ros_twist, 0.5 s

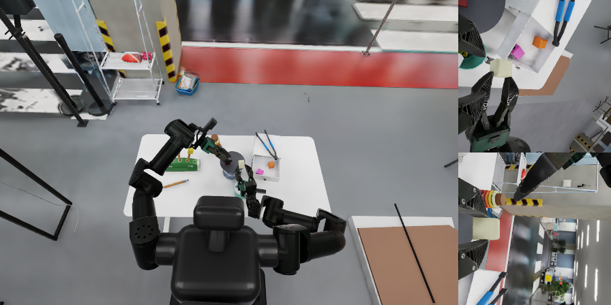R 471 -106 246, 98 19 -11, 19 -98 6, 31. L 491 -43 286, -23 -81 -54, -84 -12 53, 49. Camera -169 -22 1339, 55 -1 -83, 1 -100 2

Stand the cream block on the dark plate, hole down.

right_twist: {linear: {x: -0.018, y: 0.016, z: 0.010}, angular: {x: 0.00, y: -0.14, z: 0.00}}
right_gripper: {position: 0.000}
left_twist: {linear: {x: 0.000, y: 0.000, z: 0.000}, angular: {x: 0.00, y: 0.00, z: 0.00}}
left_gripper: {position: 0.050}
